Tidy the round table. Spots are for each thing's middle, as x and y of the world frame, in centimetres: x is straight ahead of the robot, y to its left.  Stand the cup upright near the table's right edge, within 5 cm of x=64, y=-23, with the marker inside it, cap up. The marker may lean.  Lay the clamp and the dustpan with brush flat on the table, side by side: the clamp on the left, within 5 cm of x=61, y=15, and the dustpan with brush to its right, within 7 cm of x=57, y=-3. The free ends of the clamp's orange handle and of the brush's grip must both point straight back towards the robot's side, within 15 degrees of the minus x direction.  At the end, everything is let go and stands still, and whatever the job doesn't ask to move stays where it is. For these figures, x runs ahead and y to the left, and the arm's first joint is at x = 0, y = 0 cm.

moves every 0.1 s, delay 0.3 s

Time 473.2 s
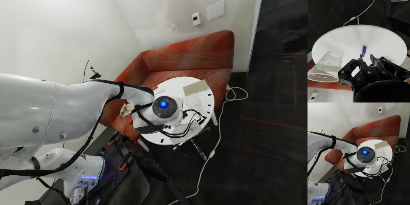C540 R464634335486590540405498469037e411486269

R507511501500502498500
R507509500
R506508500
R505508500
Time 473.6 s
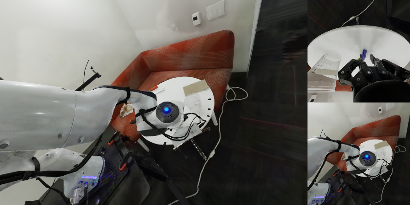C540 R464640336485590540405498470037e414491269

R504508500500502498462
R502506501500502499462
R501504501500501499466
R501501500500500500477
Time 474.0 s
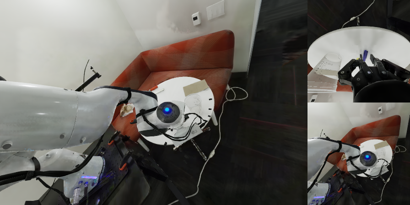C540 R465640336487590540405499470035e414492269

R500500500500500500487
R500500499500500500487
R499500499500500500487
hold
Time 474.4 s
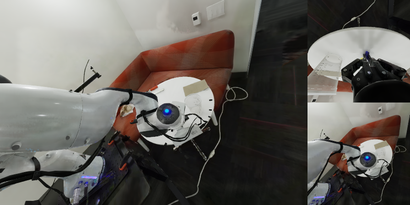C540 R465642336488591541404500471013e415493269

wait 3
R499492499
R499485499
R499474499
R499464499
R497461499
R493463498
R489472497
R487479497500499503490
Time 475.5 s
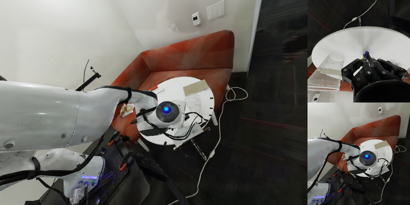C540 R467639337490591541404502472012e414491269

R486485497500499503490
R487487498500499503490
R488488498500499503490
R488487498
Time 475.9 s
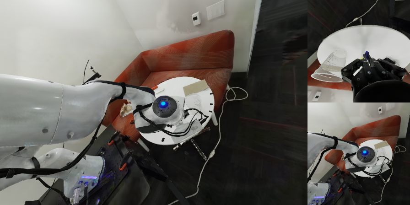C540 R468634336490591540404502472012e412487269

R491488498
R493490498
R496494499
R498498500
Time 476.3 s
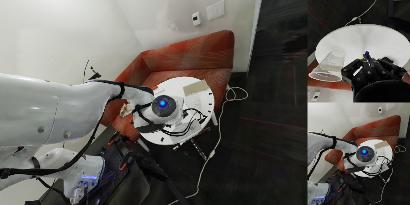C540 R466632336488591540404501471012e411486269

hold
R501502502
R502502502
R502502502
